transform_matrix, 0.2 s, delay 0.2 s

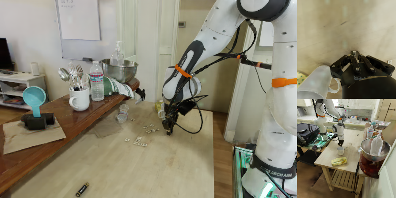R 411 -159 13, -1 0 -100, 21 98 0, 17. Camera 209 639 517, 36 -86 -37, -92 -40 4
matrix: -0.977 0.215 -0.011 0.411 0.215 0.977 0.003 -0.159 0.012 0.000 -1.000 0.013; gripper: 0.017

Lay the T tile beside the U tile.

matrix: -0.977 0.213 -0.010 0.411 0.213 0.977 0.003 -0.156 0.011 0.001 -1.000 0.027; gripper: 0.010
